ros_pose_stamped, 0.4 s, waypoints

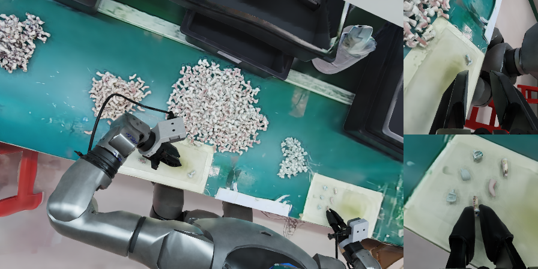R 84 -366 13, 63 32 -71, 44 -90 -1, 6. L 123 154 87, -23 -79 -56, -68 -28 68, 23. Camera 162 241 735, 6 -20 -98, 27 -94 20
right_pose: {position: {x: 0.0837, y: -0.3656, z: 0.0126}, orientation: {x: -0.900, y: -0.209, z: -0.373, w: 0.090}}
right_gripper: {position: 0.0065}
left_pose: {position: {x: 0.1233, y: 0.1538, z: 0.0874}, orientation: {x: 0.796, y: -0.384, z: 0.076, w: 0.462}}
left_gripper: {position: 0.0232}

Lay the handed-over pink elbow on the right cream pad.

right_pose: {position: {x: 0.0787, y: -0.3734, z: 0.0118}, orientation: {x: -0.905, y: -0.202, z: -0.367, w: 0.078}}
right_gripper: {position: 0.0010}
left_pose: {position: {x: 0.1232, y: 0.1537, z: 0.0873}, orientation: {x: 0.796, y: -0.384, z: 0.076, w: 0.463}}
left_gripper: {position: 0.0235}
